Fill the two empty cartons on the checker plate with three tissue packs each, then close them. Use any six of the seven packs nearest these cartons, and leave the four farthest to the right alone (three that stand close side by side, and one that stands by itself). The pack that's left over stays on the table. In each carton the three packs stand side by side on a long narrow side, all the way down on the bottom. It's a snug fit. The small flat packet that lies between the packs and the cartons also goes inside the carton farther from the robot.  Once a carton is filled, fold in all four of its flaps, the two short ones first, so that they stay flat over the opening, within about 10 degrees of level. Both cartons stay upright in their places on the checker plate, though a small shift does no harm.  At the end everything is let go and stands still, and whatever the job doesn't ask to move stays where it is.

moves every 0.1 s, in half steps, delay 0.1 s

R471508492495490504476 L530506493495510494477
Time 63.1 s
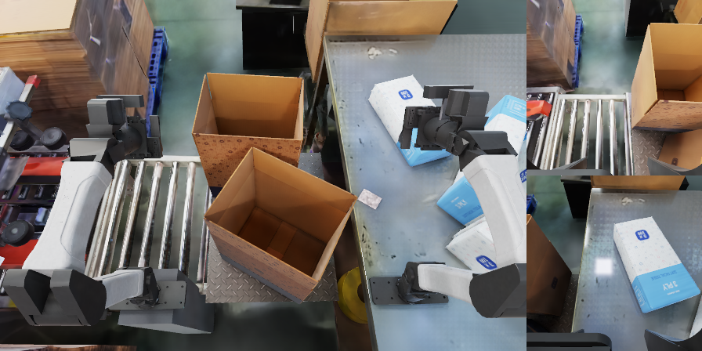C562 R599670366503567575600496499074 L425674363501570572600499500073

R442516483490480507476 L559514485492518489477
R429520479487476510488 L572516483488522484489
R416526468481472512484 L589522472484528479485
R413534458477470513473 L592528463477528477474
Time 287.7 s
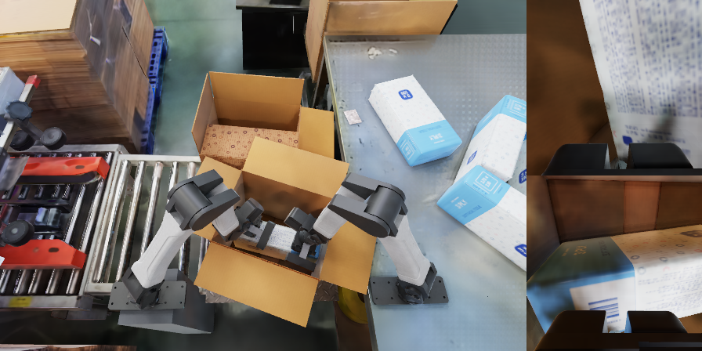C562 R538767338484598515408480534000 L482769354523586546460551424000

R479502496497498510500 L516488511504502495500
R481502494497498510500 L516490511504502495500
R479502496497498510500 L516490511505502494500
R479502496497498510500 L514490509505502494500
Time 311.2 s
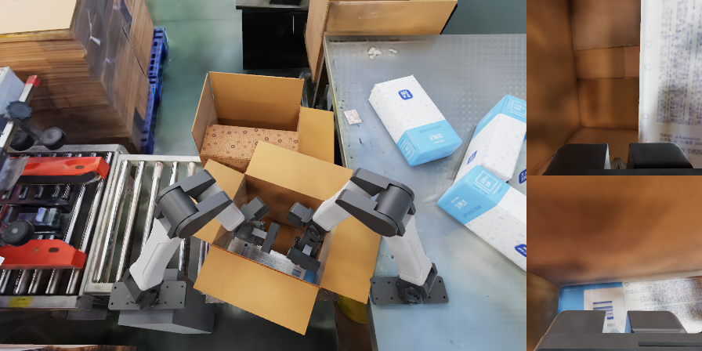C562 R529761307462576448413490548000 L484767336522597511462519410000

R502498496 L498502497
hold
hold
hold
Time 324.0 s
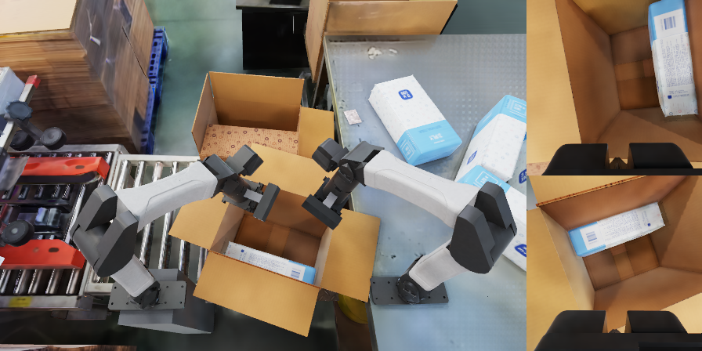C562 R547705338471595487425486565000 L486709344535593512460526412000

R571454527504540492500 L553456517493480458500
R572452526504542492500 L557460519492480456500
R563458517504536492500 L550462517493482460500
R570456520505538494500 L557460522491482459500
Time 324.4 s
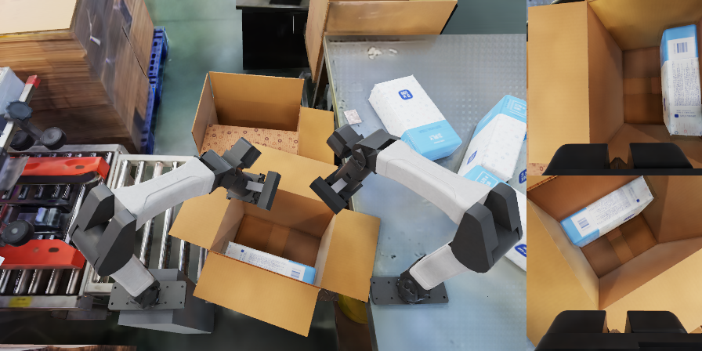C562 R555701344471596494437486576000 L490707346545589513471528408000

R574456519505540494500 L561460524489482456500
R564458512504536495500 L553464520490484460500
R571456514505540494500 L554466522487484460500
R572456513504542492500 L556468521484484459500
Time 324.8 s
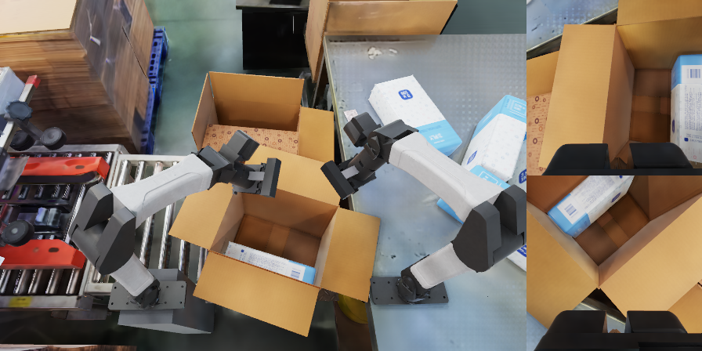C562 R565698350473596501451485586000 L496704350556581515483529406000

R562460506502536493500 L550472517488488464500
R572460506504540495500 L553466520487488462500
R578462504502542493500 L554462522484488459500
R566464498501536494500 L547466519488490464500
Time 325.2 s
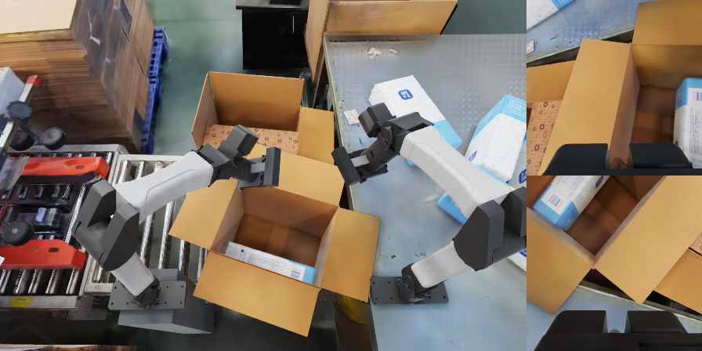C562 R574695354476597507467485593000 L501702352565574515494525403000

R572460498504538495500 L547462519487492462500
R575460496504540495500 L550460520484492459500
R563466490502536496500 L544464515486494465500
R571462491504540495500 L543460517485494464500
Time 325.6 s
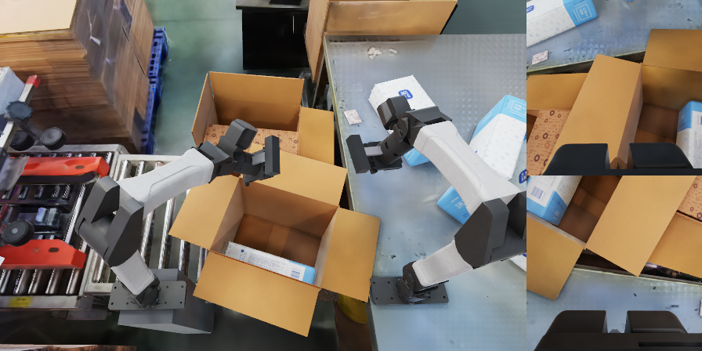C562 R585693358479597513484484597000 L506700356574566515502519402000

R574460489504542495500 L546456518484496462500
R562464486504534495500 L541458514486498465500
R571462484504540495500 L539456515485498464500
R574462482504542495500 L540454513482498463500
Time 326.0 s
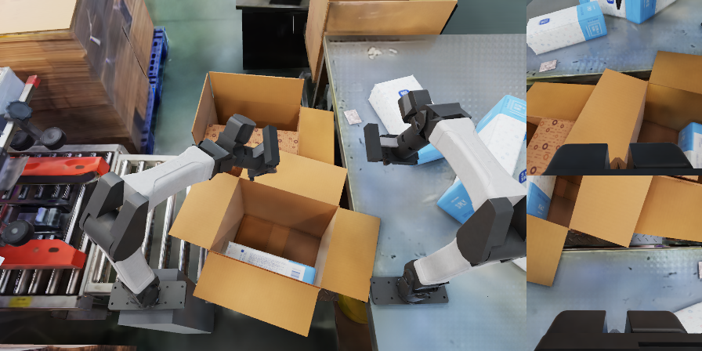C562 R595690360484597518502482598000 L510697358581557514509513401000

R560464480502536496500 L536460511486500468500
R569464478504540495500 L534458512485500466500
R572464473502542496500 L534454512483502465500
R558468474502534496500 L527456509487502470500
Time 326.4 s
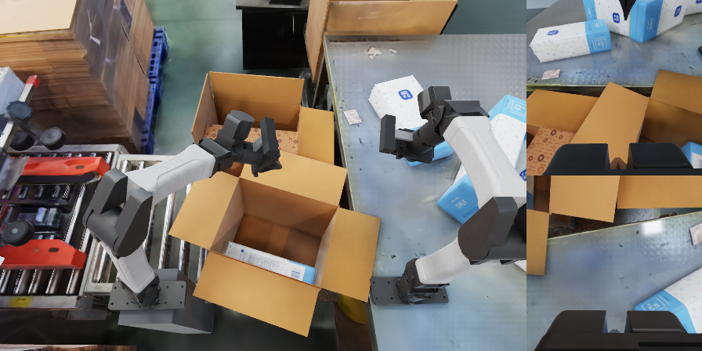C562 R607688360490597522521480596000 L514694361588546513512503401000

R568466471502540496500 L527456509484504469500
R569466468501542494500 L526452508483506468500
R551470469502534496500 L525456506487506472500
R561470464501538494500 L519456506485508471500
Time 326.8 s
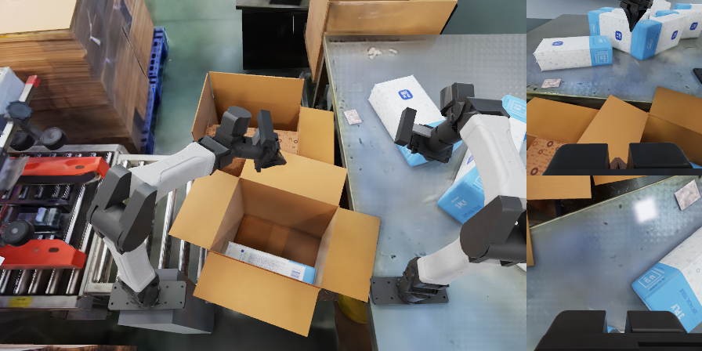C562 R619685359497597526538477590000 L517691363592537510513495401000

R564472459499542496500 L520454503484510469500
R554472462500536497500 L517458502488510474500
R561472458502540496500 L514458502486510475500
R562474456500542497500 L514454499485512474500
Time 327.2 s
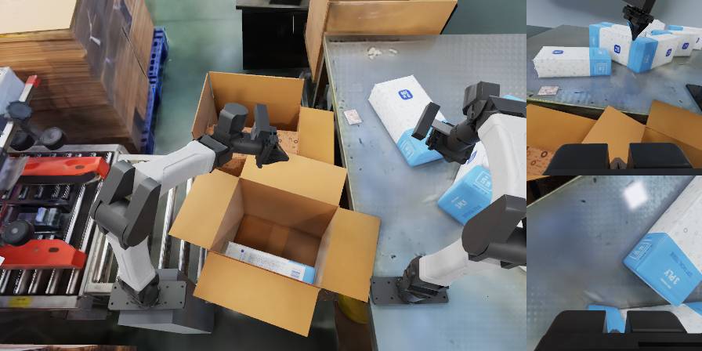C562 R629683356503596527553476581000 L519689364595529507511487401000

R547476459500536497500 L512456499489512476500
R555472453499540496500 L507458500486512475500
R557474449499542496500 L505458496486514475500
R543478455499534498500 L504464495489514478500
